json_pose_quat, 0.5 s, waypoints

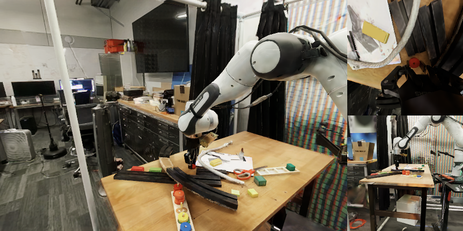R 635 -166 35, 0 0 -100, -23 97 0, 37. Camera 130 459 508, 69 -68 -24, -70 -71 -2
{"arm": {"position": [0.635, -0.166, 0.035], "rotation": [0.002, -0.116, 0.993, -0.001], "gripper": 0.037}}

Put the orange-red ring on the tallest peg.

{"arm": {"position": [0.603, -0.097, 0.114], "rotation": [-0.005, 0.103, 0.995, -0.001], "gripper": 0.000}}
